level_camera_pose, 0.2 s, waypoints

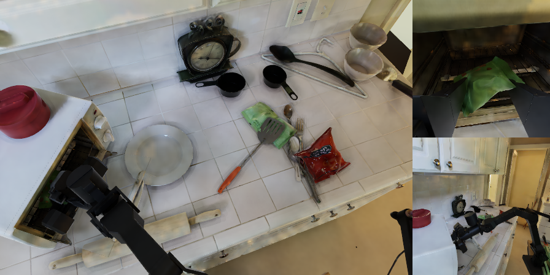R -373 663 227, -87 37 33, 37 4 93, 55. Camera 773, 0 87 49, 100 0 0
R407666307413537533537504593055

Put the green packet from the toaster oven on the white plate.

R413659304420549535542504591051
